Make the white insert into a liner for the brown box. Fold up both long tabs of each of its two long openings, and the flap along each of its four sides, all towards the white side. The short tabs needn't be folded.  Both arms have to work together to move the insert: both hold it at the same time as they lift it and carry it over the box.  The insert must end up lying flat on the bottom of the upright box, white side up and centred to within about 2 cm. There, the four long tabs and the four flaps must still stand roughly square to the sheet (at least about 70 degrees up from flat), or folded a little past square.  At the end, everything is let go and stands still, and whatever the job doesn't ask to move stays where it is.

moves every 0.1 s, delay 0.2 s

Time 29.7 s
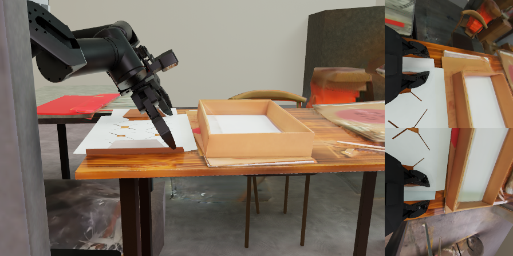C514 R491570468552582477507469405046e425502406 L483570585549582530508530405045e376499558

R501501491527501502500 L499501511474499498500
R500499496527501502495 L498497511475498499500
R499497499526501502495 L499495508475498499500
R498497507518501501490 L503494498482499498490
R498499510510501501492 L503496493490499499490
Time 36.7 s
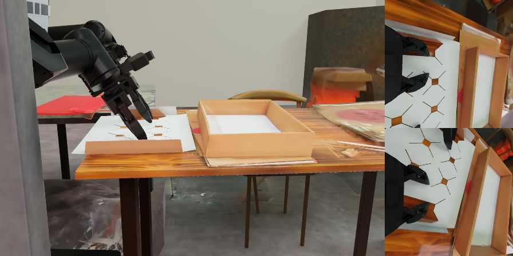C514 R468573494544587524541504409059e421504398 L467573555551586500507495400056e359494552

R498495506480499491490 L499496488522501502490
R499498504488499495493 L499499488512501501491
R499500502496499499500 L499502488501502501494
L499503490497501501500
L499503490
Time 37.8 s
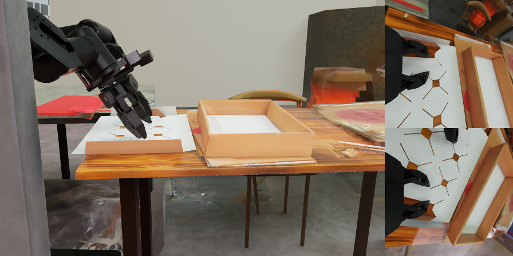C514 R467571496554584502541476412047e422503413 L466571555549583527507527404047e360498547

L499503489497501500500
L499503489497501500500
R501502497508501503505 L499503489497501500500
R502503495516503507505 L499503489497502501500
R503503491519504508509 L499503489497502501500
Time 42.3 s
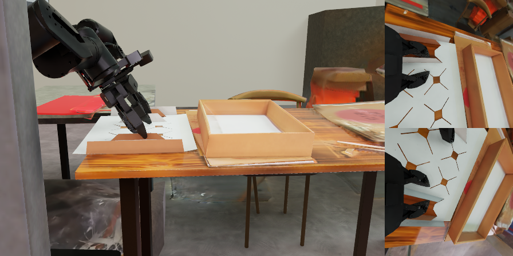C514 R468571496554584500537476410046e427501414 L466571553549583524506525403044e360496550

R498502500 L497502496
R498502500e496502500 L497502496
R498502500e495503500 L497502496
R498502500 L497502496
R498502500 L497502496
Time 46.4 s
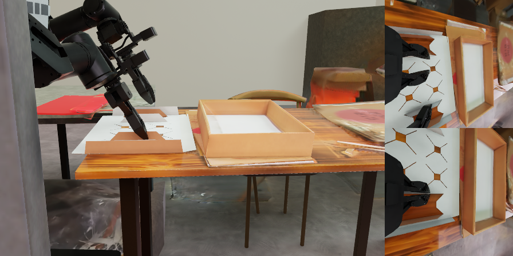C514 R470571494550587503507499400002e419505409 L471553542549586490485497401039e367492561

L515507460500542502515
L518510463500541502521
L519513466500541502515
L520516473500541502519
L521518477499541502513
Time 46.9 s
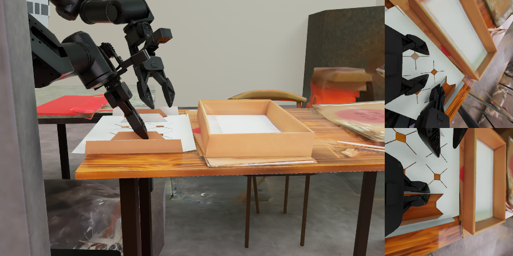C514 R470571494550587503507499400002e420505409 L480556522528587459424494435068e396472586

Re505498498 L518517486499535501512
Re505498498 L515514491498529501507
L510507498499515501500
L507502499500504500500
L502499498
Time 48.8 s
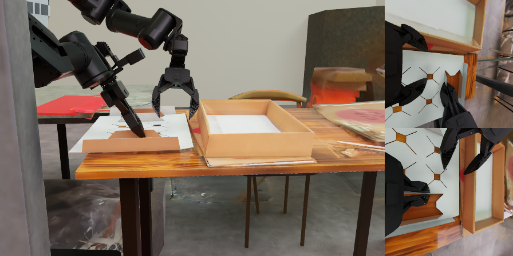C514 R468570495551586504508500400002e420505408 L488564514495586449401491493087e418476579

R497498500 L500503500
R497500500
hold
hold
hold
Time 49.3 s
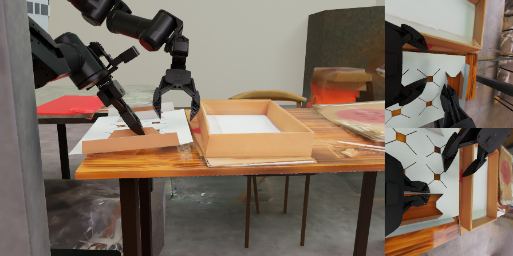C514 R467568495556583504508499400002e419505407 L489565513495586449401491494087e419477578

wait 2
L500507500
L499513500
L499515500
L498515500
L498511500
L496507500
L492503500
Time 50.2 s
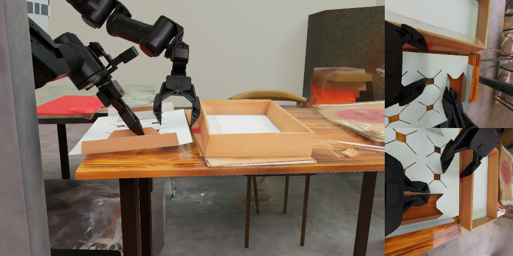C514 R467568495556583504508499400002e418505407 L489570513495586449401491494087e419479577

L487501500
L489495499
R502499500e494502501 L491491498
R503499499e494502501 L491490497
R503499500 L490490498
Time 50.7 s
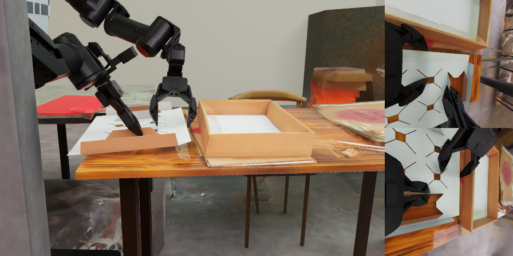C514 R466569495556583504509499400002e418505407 L486570514496586450401492494088e417478578

R503498500 L489492499
R503498500 L487493499
R502499500 L486495499
R502499500 L486496499
L488498499
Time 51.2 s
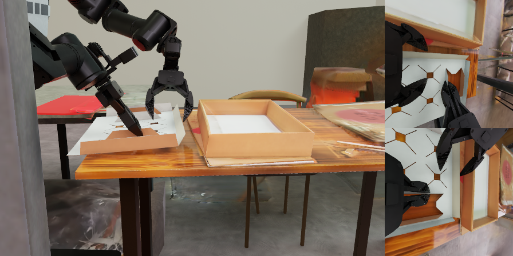C514 R467569494556583504509499400002e417506407 L483565513496586449400492494089e415475581

L490500500
R498501501 L493501500
R498501501 L495501500
L500489500
Re494502501 L503478500
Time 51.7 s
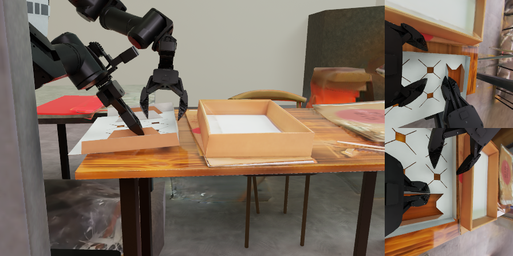C514 R467568494556583504508499400002e417506407 L479565513496586449401492494089e412472584

Re494502501 L483471513500500496493
R498501500 L462471527500500491493
R502504501500500503499 L436487525502501491488e480405531
R505507501500501505499 L424499513503502492491
R509507499500501504499 L412511501502502495487
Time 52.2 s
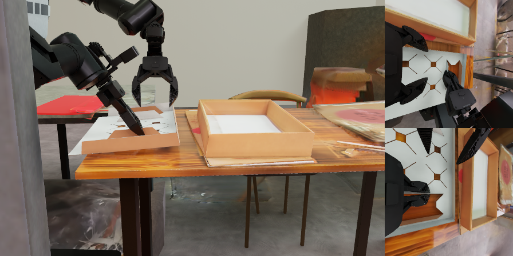C514 R467569494555583504508499400002e416506408 L471554518504585448400501493083e408456591

R509507499500501504499 L413516495501501495491e515457497
R506504499 L425522486500501495488e510493498
R504501499 L435528480501501495492
L454526476500500497492
L472522477499500498495
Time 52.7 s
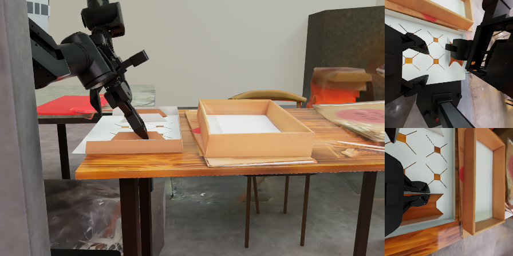C514 R470571495550586504507500400002e418505409 L438561517518585451402518495067e408433594

L489511487
L494504496
hold
hold
hold
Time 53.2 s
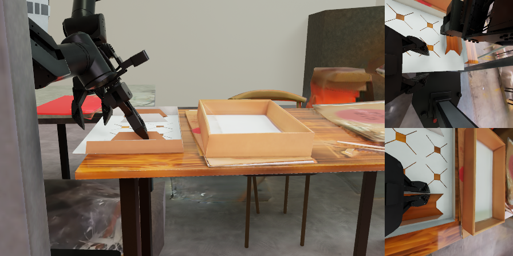C514 R470571495550586503507500400002e418505409 L428567510520584450402520495061e402445595

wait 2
L500510500
L501520500
L502519499
L504513499
L509505499
L514501499
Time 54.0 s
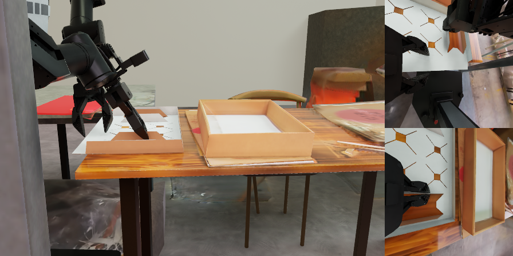C514 R470571495550586503507500400002e418505409 L428574511520585451402520495061e399451594

L513495500
L509491500
L509488500
L510487499
L513487499
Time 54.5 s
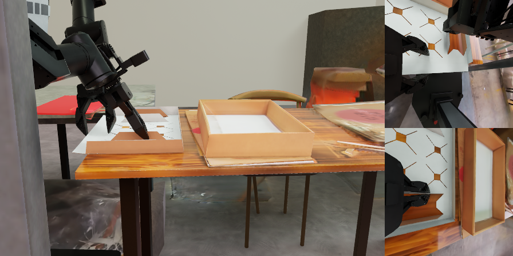C514 R470571495550586504507500400002e418505409 L430573511519585451402519495061e399451594

Re506498499 L515487499
Re506498499 L517488499
L519489499
L518493500
L517495500
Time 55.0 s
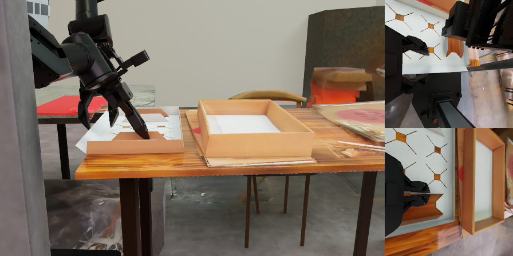C514 R471571495550586503507500400002e419505409 L433568510518585450402518495061e401447594

L514498501
L513498501
L510499500
L508498500
L503487500
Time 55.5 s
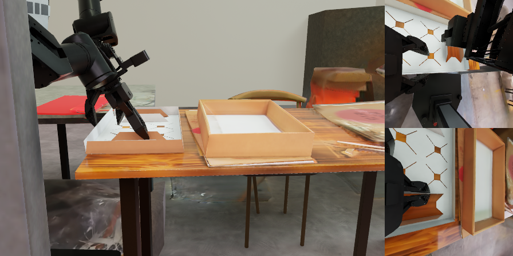C514 R470571495550586503507500400002e419505409 L438567511519585451402519495061e403446594

L499475499
R500499500500500500514 L503468509498485500495
R500497500500500500513 L508468520496471503495
R501483499500500500510 L511479534497468504491
R504468499 L516487538497467504493
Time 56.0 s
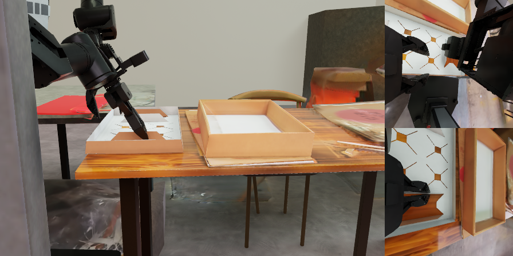C514 R470571495550587503507500400006e419505409 L441558513527584452404519478059e407436594

R506464490 L519496541497466504490
R504469479501502497500 L521499541497466503493
R500483467500502497500 L520501541497466503490
R496493463501502498500 L521502540497466503493e499498500
R497500462e490499463 L521506539496466503491
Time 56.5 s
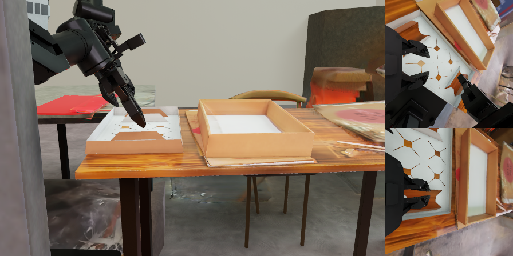C514 R468560489550586503508499400012e418505403 L450553532546583470434510426047e409424593

R499502466e492497466 L520509538496466504493
R500505478501501498500 L518514532497469503492
R501507485 L518516525497472502494
R503503493 L512517513497479501494
R503499497 L509515505498484500500
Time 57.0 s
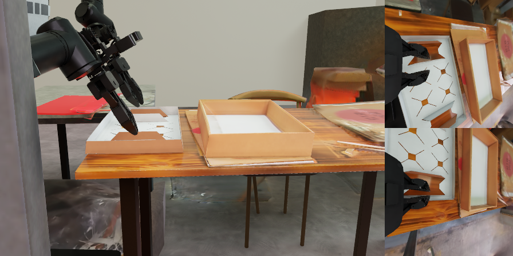C514 R466562474552586503507500400012e411506390 L458558552551586496487502401035e407428594

R504497500 L504509500498492500500
R505497499 L504502498
R505497499 L504498500
R505497499 L503498499
R504498499 L503498499
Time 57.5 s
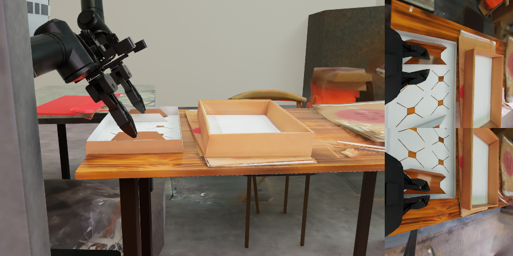C514 R465563473552586503507500400012e410506388 L460564555550587503506500400031e405436595

R503498499 L503498499
R502499500 L502499499
hold
hold
hold
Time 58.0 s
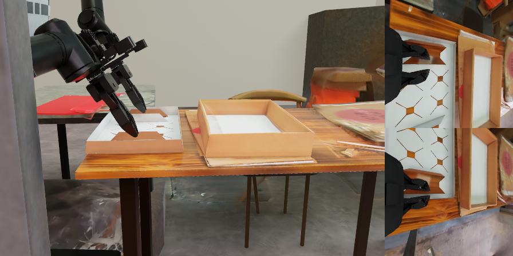C514 R466562473552585503506500400012e410506388 L461563555550586503506500400031e404437595

R501503499 L501508500500500500494
R501507499 L501515500500500500494
R500511498 L500518500500500500489
R499514498 L499517500500500500492
R497512499499500500496e491503504 L498512500500500500488
R497509500e490504505 L498508500500500501491
R496506501 L498505500500500501491
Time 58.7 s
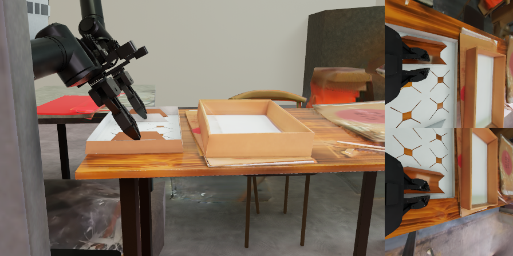C514 R467565473553584503506500400012e410506388 L462569555551586503506499400020e403443595

R498503500 L499503501500500500494
R498502500500500501491 L499501501500500500488
R498502500500500501491 L499501500500500500491
R498502501500500501495 L498502500
R498502501 L498502500
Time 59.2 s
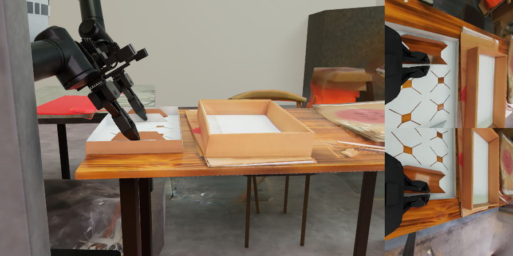C514 R467567473553584503505500400003e407507389 L462571555551586502506499400003e402444595

R498502500 L498501500
R498502500 L498501500
R498502500 L498501500
R498502501 L498501500
R498502501 L498501500
R498502500
R498502500
R498502500
R501492500 L502491500
R504483500 L504482500
R511469500 L512469501
R517461500 L520460501
R524460501e478511533 L528459501501502499500
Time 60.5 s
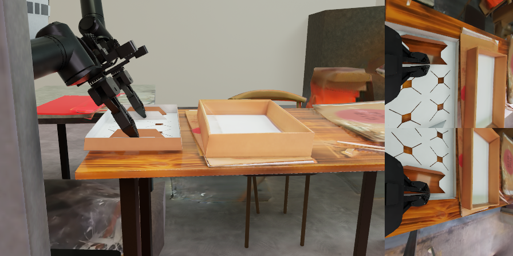C514 R467563473552586503506500400001e407507391 L461567554549587502506499400002e404440595

R527464501500501498499e453517561 L531463502
R520477498502505501499 L528472500
R517485497502505502499 L524479499
R510493497 L514488498
R504498498 L508493499
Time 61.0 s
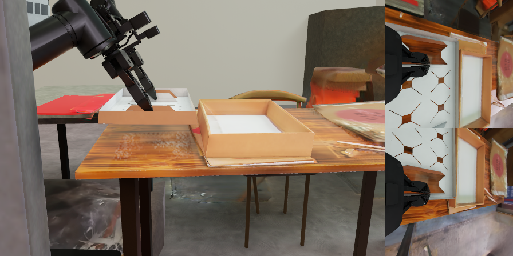C514 R477547474553585503506499400002e399510407 L472552555549587502505500400002e407426594

L503497499
L503497499
R501500499 L503497499
R501500499 L503498499
L502498500
hold
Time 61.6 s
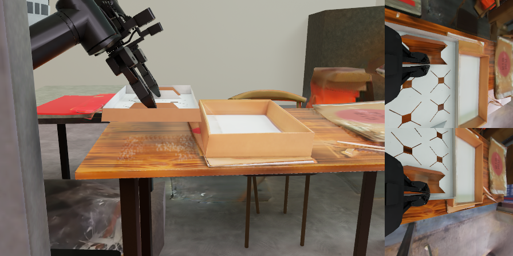C514 R479546474553585502505500400001e397510412 L474550555550587502505500400002e407425594

hold
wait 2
R512498497 L512498497500500499500
R524496495500500499499 L524497495
R542492491500500497499 L543493492500500497500
R552491490500500497499e545490487 L555492490500500496500
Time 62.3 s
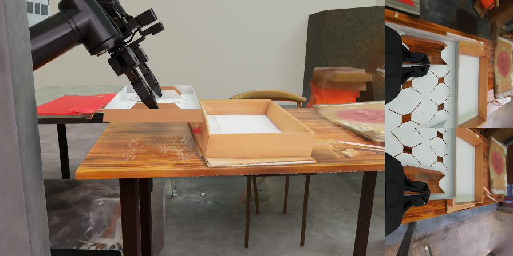C514 R481546473553585502504500400001e400510411 L477549554550587502504500400002e407428594

R562489488500501496499e553485485 L565490488499500496500
R568489487499500496499 L570489487498500495500
R569490488499500496499 L574489489498500495500
R569490489500501496499 L574491490499499495500e527572470
R569493492500501496499e549469494 L575492493499499495499e538556465
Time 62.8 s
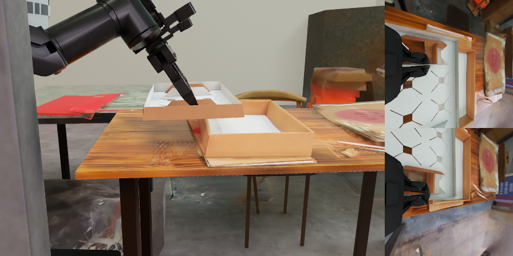C514 R509543469556582503504500400001e421504408 L504547550554584502502501400002e409452592

R569495494499501496499e549464497 L573495495498499496499
R562501495498500496499 L565501496498499497499
R555507497498500497499 L558509497499499497500
R536515498 L537518499
R520519498499500499499 L520522499500500499500
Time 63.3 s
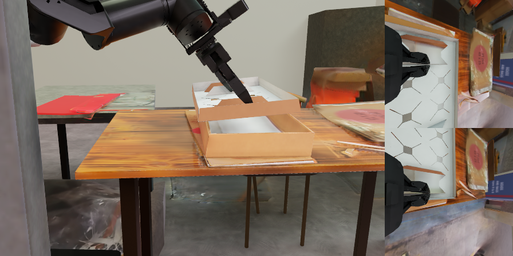C514 R541542467562579503503501400001e441490408 L539545548560580501503499400002e425475577

R506522499 L506523500
R498522499 L499523500
R493515500 L493517501
R489510500e500501491 L488513501e492508499
R489505500e501499488 L488507501e491507501
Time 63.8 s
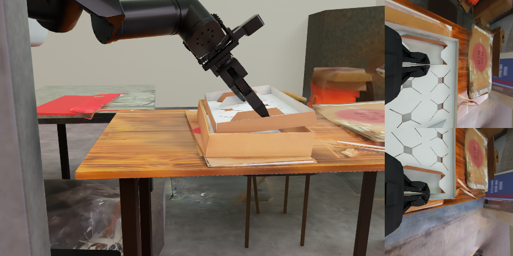C514 R549551466563578502503501400001e446485410 L546554548561579501503499400002e432478570

R491502499 L490503500
R495503500499500502499 L494504500500500503500
R498506500499500505499 L497507501500500505500
R501507499499500506499 L499508501500500506500
R502506499500500505499e513484503 L500508501501500506500
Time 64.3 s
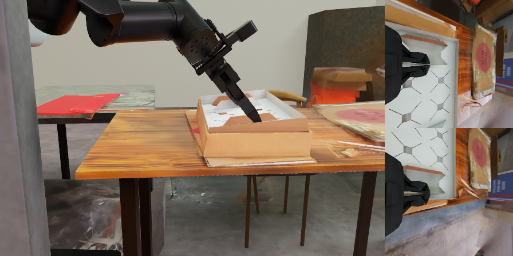C514 R545554467561579502503500400001e446485408 L542557548559581501502499400002e430480570

R501506499500500505499e513483503 L500508500501500506500
R502505497499499505499 L500508499500500506500
R502512498499500503499 L500514499500500504500
R503519500 L501521501
R501518499 L499520500
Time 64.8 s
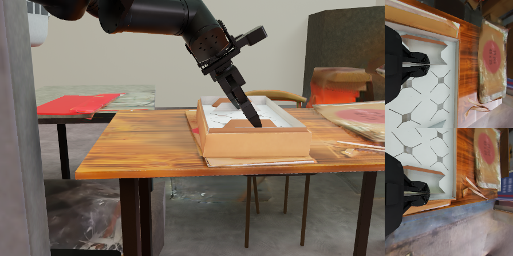C514 R545557467554584502502501400001e451479411 L543560548551586501502499400002e435479566

R501511496 L499514499
R501507498 L500510500
R501508499 L499511500
R501505498 L499507500
R501502497 L499504499
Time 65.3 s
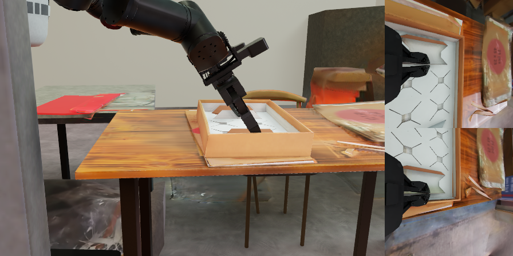C514 R545564467553585502502501400001e453475413 L543567548551586501503500400002e437480564

R500501498 L499502500
L499502500
L499502500
L499502500
L499502500
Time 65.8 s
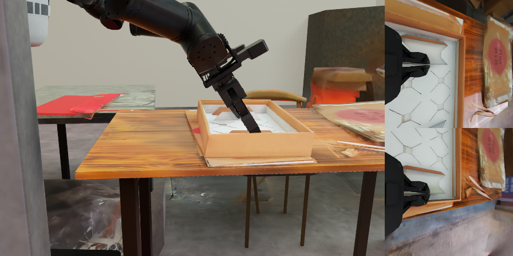C514 R546564467553585502502500400001e455473413 L543568548551586501503500400002e437481563

hold
hold
hold
hold
R500501500500500501514 L499500501500500500514
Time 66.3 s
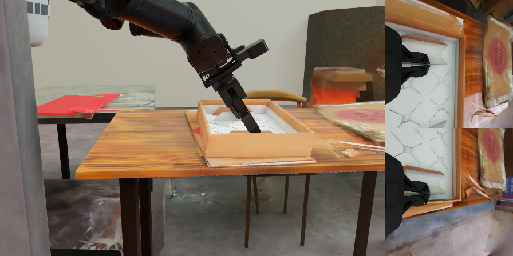C514 R546565467553585501503500400001e455473413 L543568548550586501503500400002e437481563

R500501500500500501505 L499500501500500500508
R500500501 L500500500500500500511
R500499502 L500500499500500500506
R500488502 L500488499500500500505
R501477502500500500505 L500477499
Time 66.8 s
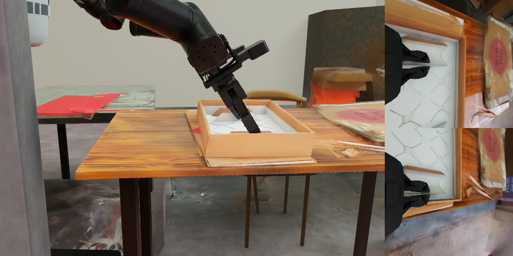C514 R546565466553585501502500400003e455472412 L543568548550586501503500400010e437480564

R495458503501499500505 L496457500
R487445503 L491443501
R478447504 L482445501
R471456506 L474455501
R470473505501499500525 L473471501500500499517e476501515
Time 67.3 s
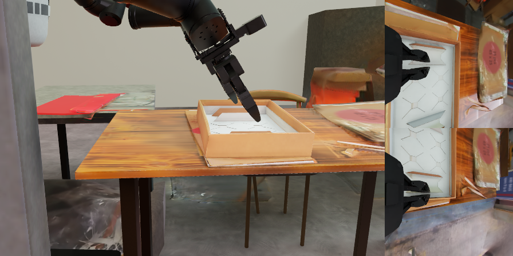C514 R542548465553585500502499400004e457468402 L539552548550587501503500400013e434477569

R474483505501499500525 L479480501500500499517e480503510
R483494503501500501519 L488490499499500499513
R492499503501500502507 L496496501500500499505
R497502502
R497502502
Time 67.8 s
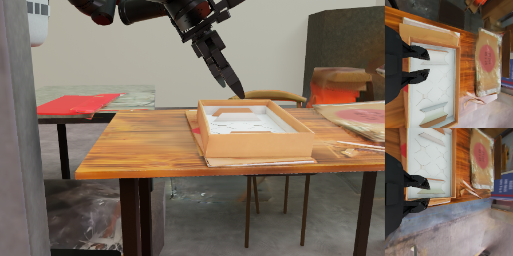C514 R533536466554584501502500400028e456469393 L529540548550586501503500400029e425477576

R497502502 L501498500
R497501503 L501498500
R498501502
R498501501
hold
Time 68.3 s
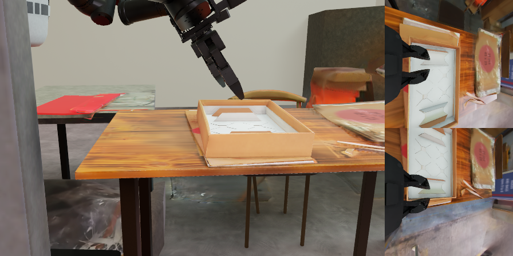C514 R532536466553585501502500400028e456468393 L529540548551586502503500400030e425477576

hold
hold
hold
hold
hold
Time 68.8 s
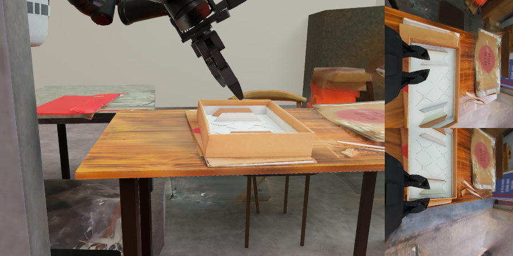C514 R532537466553585501502500400028e456468393 L529540548551586502503500400030e425477576

hold
hold
hold
hold
hold
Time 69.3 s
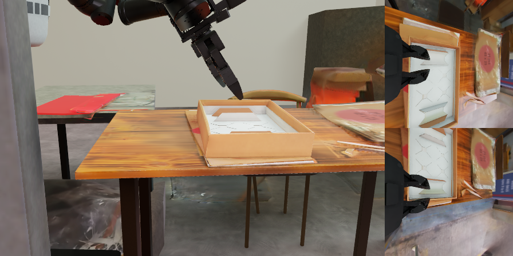C514 R532537467553585501502500400028e456468393 L529540548551586502503500400030e425477576

hold
hold
hold
hold
hold
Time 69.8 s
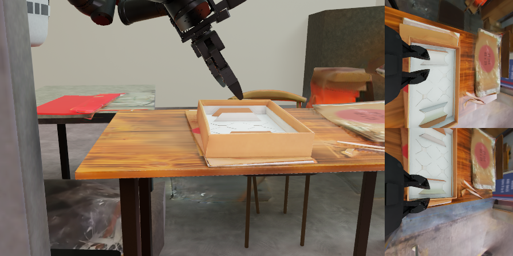C514 R532537466553585501502500400028e456468393 L529540548551586502503500400030e425477576

done
